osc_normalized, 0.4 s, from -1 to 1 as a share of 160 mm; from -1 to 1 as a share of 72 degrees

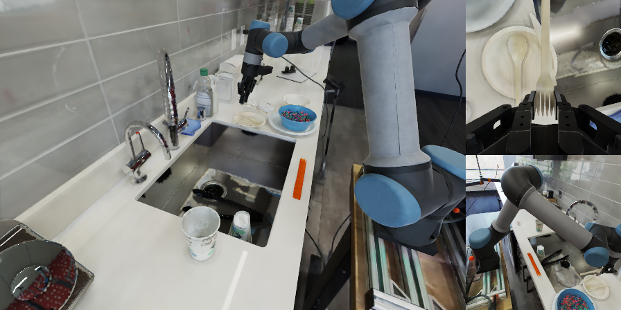R 613 -351 123, 10 10 -99, 17 98 12, 22. Camera 306 551 532, 28 -74 -61, -92 -39 5

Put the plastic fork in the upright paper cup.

[-0.227, 0.603, 0.183, 0.077, -0.125, 0.120, 1.00]
